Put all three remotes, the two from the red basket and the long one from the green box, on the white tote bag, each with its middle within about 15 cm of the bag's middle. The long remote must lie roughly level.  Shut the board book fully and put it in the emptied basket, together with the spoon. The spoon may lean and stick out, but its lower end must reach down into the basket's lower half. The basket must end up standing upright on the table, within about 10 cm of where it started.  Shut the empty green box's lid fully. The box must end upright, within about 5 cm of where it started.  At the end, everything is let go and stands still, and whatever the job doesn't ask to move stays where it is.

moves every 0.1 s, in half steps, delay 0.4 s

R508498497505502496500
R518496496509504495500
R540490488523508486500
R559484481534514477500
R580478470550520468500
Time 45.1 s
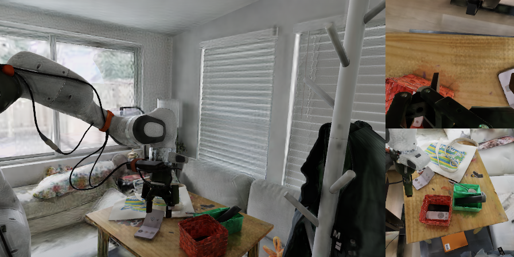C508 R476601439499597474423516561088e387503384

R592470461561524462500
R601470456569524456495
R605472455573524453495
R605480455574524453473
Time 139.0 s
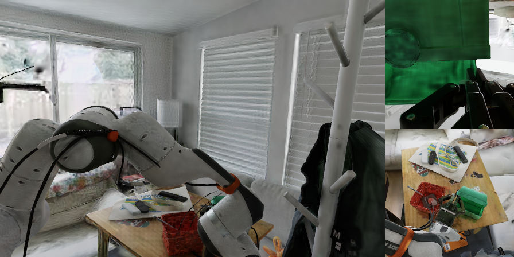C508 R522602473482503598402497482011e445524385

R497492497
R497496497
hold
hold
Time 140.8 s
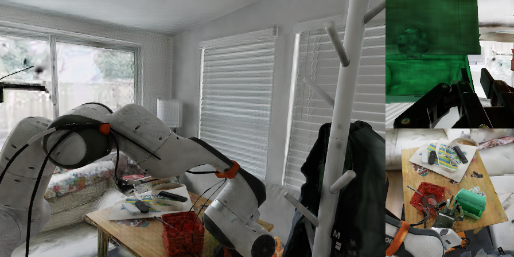C508 R523606465476524594403501475022e443522384

R498470448461508491509
R491460450465508491523
R486456454468508492516
R482464466474508492517
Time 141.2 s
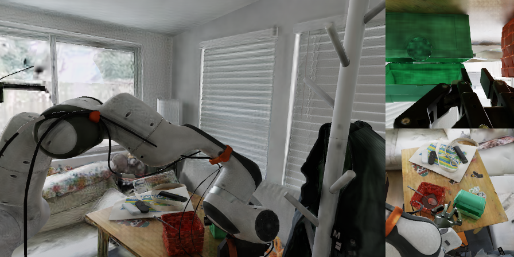C508 R524607457477545586403500474023e437517385

R482474474479508495508
R486486486486508496500
R491496493490508497500
R494502496493508498500
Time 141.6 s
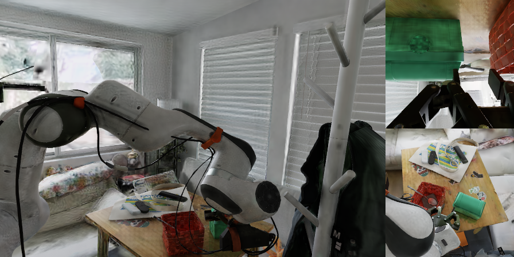C508 R524603451478557579404500473042e431514386

R497504499495508498500
R497502499495508498500
R498500501495508498500
R496496501495506498500
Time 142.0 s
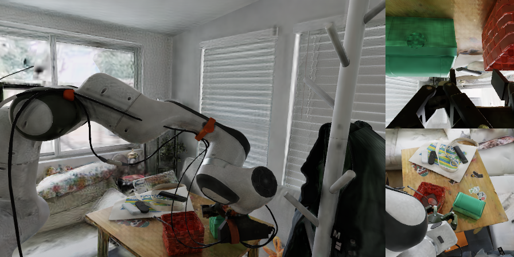C508 R522599448479562575404500473050e427511387

R496494501
R498494501
hold
hold
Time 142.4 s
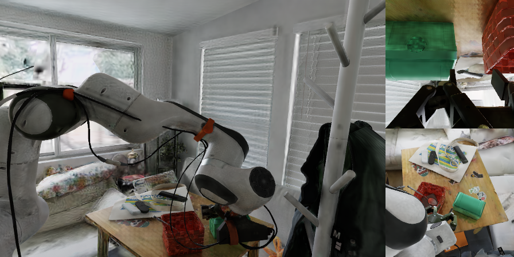C508 R522600448480564575403499475050e426511387

hold
R503502503
R503502503
R503500503
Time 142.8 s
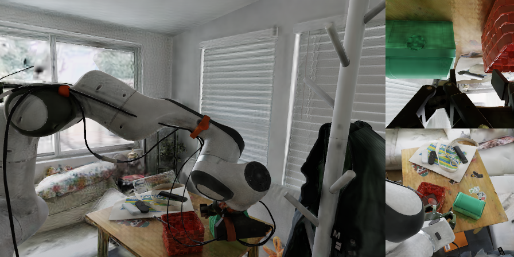C508 R522599448482565574403500477050e424510388

R503500503
R503500503
R503500503
R503500503
R503500503
R503500503
R503500503
R503500503
R503498501
R503498501
R503498501
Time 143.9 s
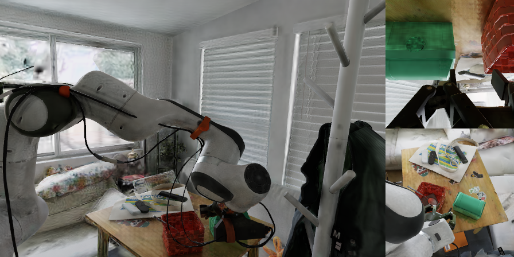C508 R522600448482565574403499477050e424510388

done
